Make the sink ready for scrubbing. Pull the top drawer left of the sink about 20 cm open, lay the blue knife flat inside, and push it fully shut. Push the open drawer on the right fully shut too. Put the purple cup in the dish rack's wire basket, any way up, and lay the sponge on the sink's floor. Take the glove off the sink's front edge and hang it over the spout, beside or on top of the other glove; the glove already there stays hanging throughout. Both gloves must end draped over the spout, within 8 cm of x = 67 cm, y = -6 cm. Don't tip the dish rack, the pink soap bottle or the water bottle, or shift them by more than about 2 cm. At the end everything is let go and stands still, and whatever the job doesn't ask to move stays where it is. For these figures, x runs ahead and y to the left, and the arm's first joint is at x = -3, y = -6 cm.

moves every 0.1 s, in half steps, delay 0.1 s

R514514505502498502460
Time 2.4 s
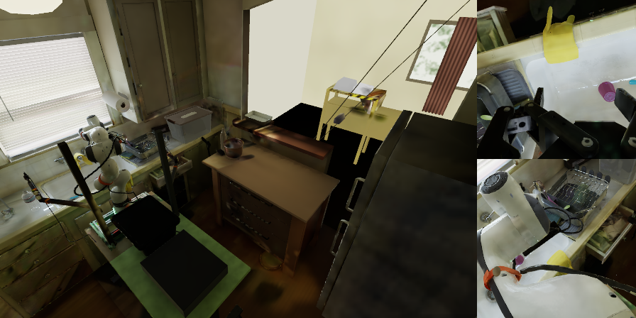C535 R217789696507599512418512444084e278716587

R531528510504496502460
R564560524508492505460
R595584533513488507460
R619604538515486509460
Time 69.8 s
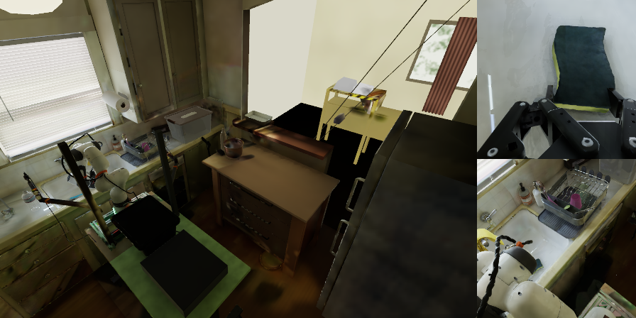C535 R172903700550575544560506420062e202755646

R499506510500504496490
R501508508500504496490
R501508508
R498508506
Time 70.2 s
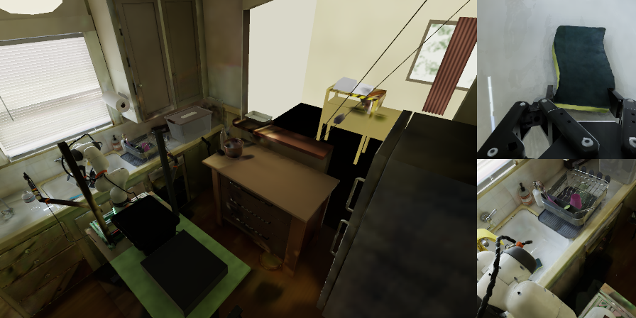C535 R172903701551574543559506419062e202756646

R498506504
R500504504
hold
hold
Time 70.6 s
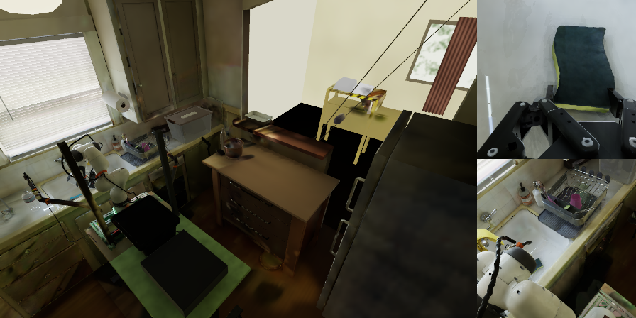C535 R172904702552574542559505419062e201757647

hold
hold
hold
hold
hold
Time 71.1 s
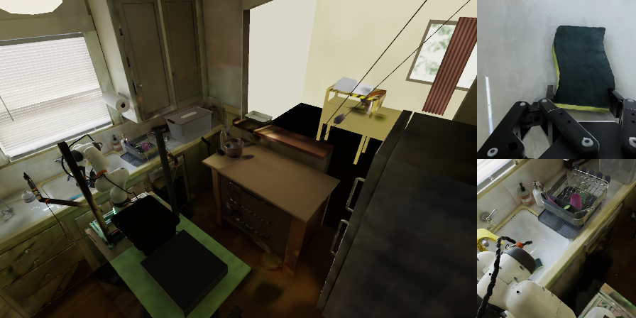C535 R172904702552574543559505419062e201757646

hold
hold
hold
hold
R500496498500500500514
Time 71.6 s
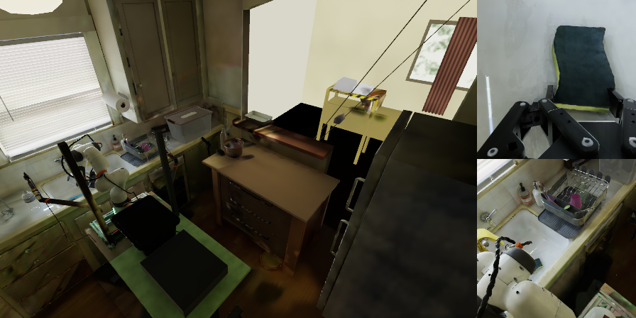C535 R172904702552574543559505419062e201757646

R500496498500500500512
R498476494498496502512
R495454488498490506506
R489434481495484512500
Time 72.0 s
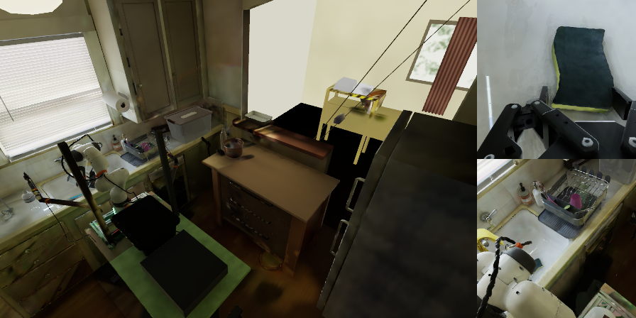C535 R171903702552574543560505420074e202755645

R484422475491480519500
R472428468482478527500
R463440462476476534500
R451452453467474542500
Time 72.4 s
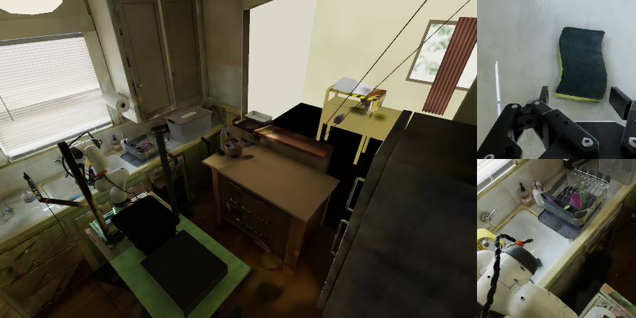C535 R165894698539582543566508425074e207747644

R442460446459472549500
R434460438456472553500
R429458437454472555500
R429456435454470557500
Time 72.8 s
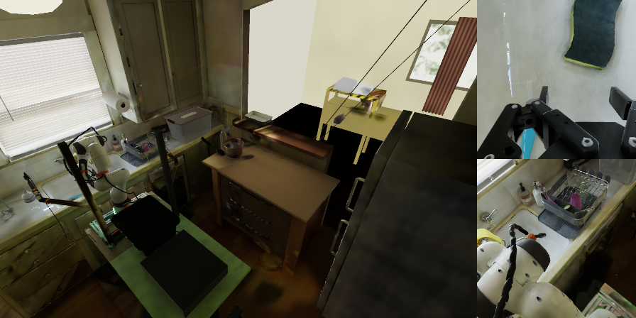C535 R154889691511595527573511432074e217739646

R429454433456468557500
R435448426458466559500
R438442422460466559500
R446434414464462561500
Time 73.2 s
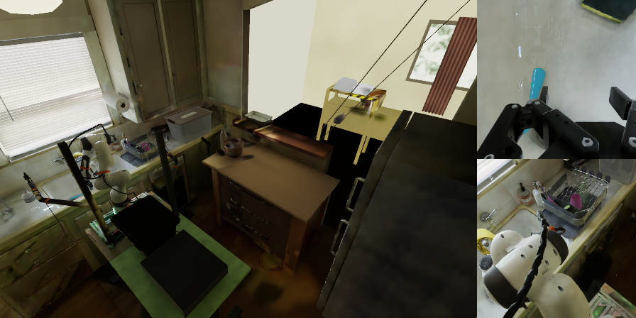C535 R144883681481598505579518441074e230737654

R449430407468462562500
R455422399471460566500
R460414392473460570500
R468400386477458572500
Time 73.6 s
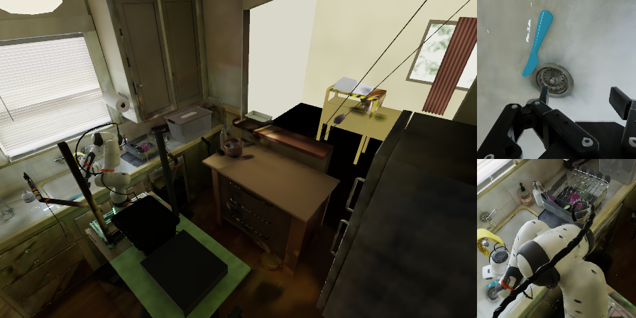C535 R140874667458589484583531454074e248741665

R472386382479458576500
R481370375485456577500
R489358370489456579500
R501352368494456581500
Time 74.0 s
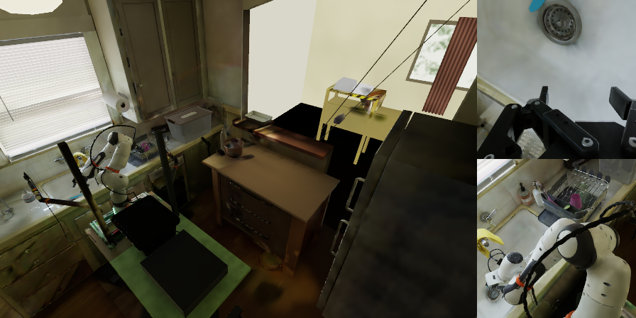C535 R140862648440572465580552470074e269754675

R509346367496456581500e668676526
R517352367497454578500
R523360366499452574500
R529376368503448570500
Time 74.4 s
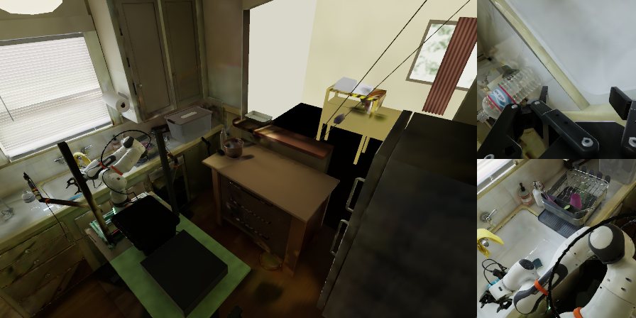C535 R144846626432551448565574487074e288773678

R533390369509444566500
R537416375514442559500
R542438381520440553500
R546470389525438544500
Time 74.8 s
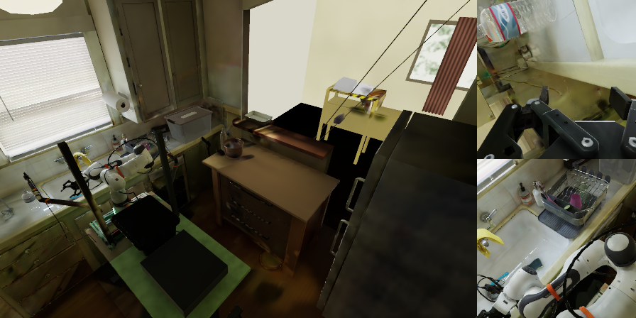C535 R151836603440536429545589508074e297792678

R551496394531438536500e481534509
R553524402536438530500e455500521
R552546406542438523500
R552568412547440517500
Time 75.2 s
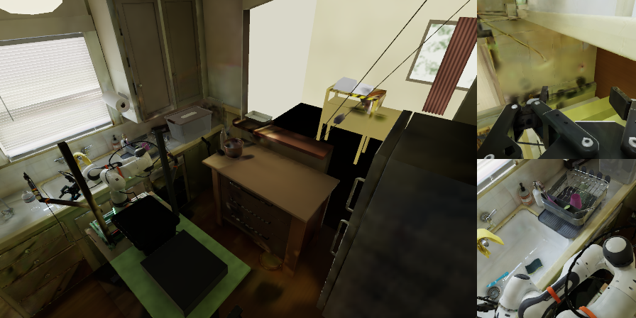C535 R160838585461538416525592530074e293798680

R553586420553440512500
R547604425559442510500
R543614425563444510500
R524622418567454511500e286404513
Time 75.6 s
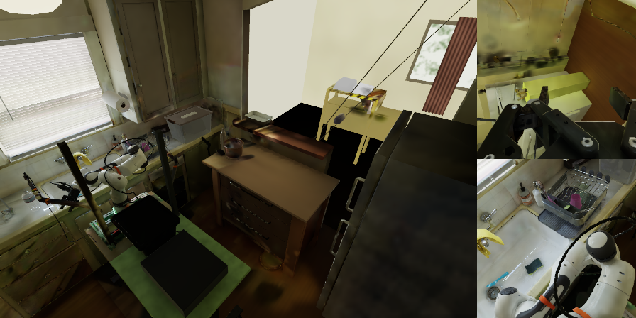C535 R170850568484555418508584554074e274792684

R508626411567464511500e250398485
R472616408561486514500
R441604404553502518500
R412582420542522521500
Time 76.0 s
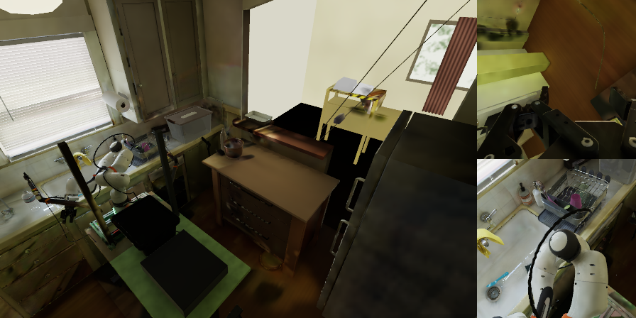C535 R174868552494577436496564577074e242783682

R408552442528526522500
R392538447520540525500
R410520470509534519500
R393520467506548522500
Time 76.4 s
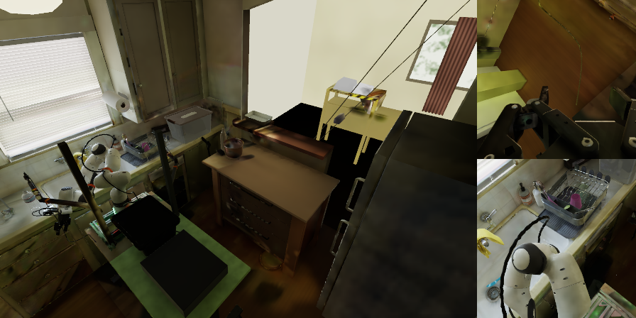C535 R164877542480584450500551586074e217781672

R377518456502558524500
R358514444498570528500e424582449
R349508430494576528500e411578428
R342504425492578531500
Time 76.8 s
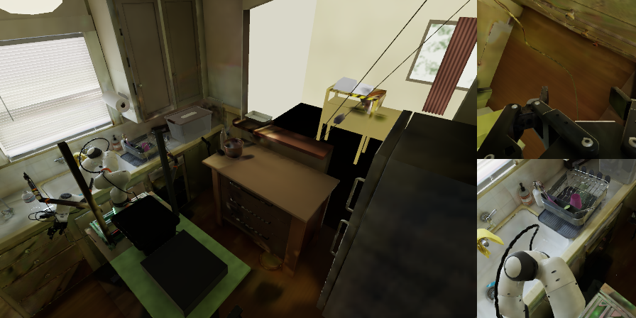C535 R150883538458583464520547586074e207788665

R341502427492578533500
R347498431492574531500e399520369
R353500436490572529500e406498358
R354508450492560527500
